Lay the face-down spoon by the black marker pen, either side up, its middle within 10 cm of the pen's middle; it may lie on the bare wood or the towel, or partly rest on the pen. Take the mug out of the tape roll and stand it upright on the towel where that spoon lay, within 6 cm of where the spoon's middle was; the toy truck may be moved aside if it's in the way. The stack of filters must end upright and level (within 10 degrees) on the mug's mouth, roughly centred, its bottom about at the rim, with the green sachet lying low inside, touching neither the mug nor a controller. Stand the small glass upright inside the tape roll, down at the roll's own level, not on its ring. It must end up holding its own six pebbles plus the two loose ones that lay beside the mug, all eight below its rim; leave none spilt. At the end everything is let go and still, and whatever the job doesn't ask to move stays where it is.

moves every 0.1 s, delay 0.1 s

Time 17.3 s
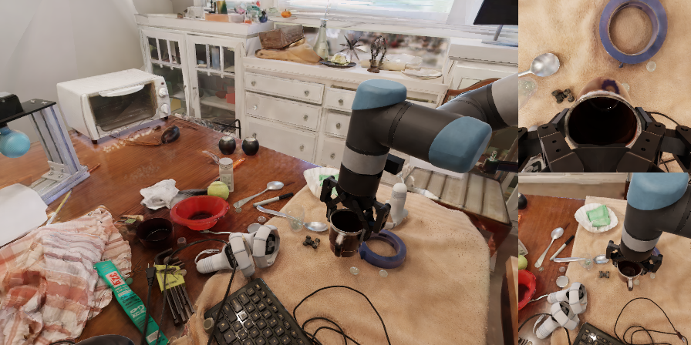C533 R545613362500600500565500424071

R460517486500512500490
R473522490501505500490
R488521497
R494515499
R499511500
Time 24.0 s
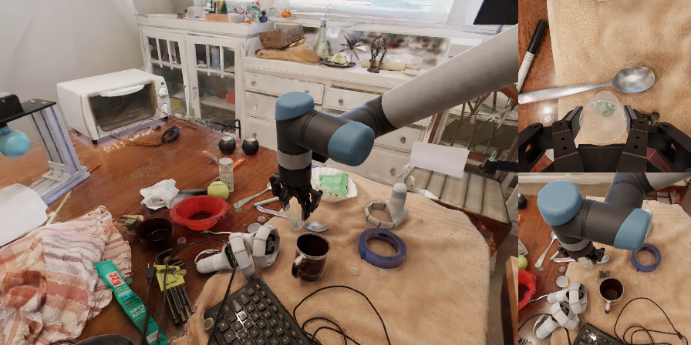C533 R525623391511599508578496438047

R515467496500499502490
R528475492500498503490
R547488485498497504490
R556493482498497504490
R563498480497497504490
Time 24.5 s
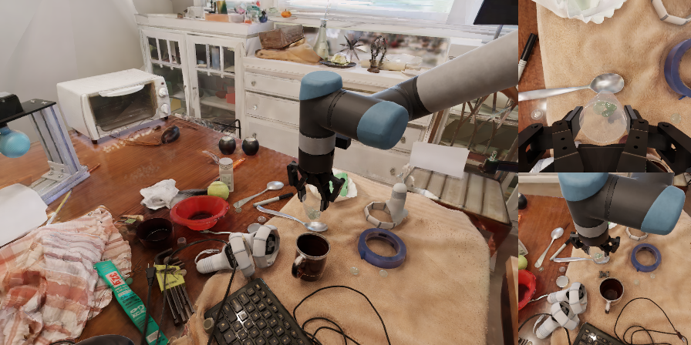C533 R539614385507600506580498441047

R564498480497497504490
R563498481497497504490
R562499481497497504490
R552499484498498503490
R544499486499498503490
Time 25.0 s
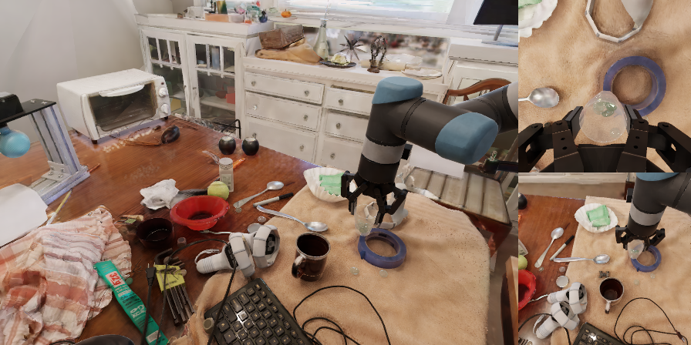C533 R565614376502600501583499444047

R528498492
R519498495500499501490
R507498499
R503499500
hold
